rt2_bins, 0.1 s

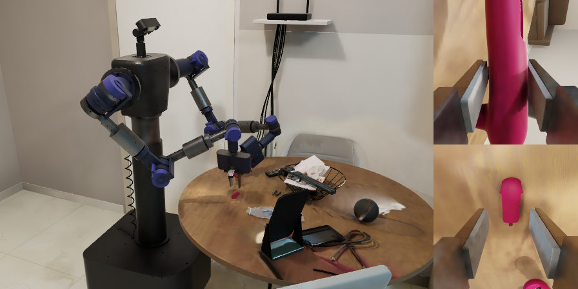R 438 -53 68, 2 17 -98, -100 7 0, 34. L 379 130 74, -51 -74 -44, -27 -35 90, 29. Camera 937 -1678 887, -32 88 -34, 94 34 0

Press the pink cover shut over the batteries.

0 128 128 127 128 128 128 162 128 128 128 128 128 128 255
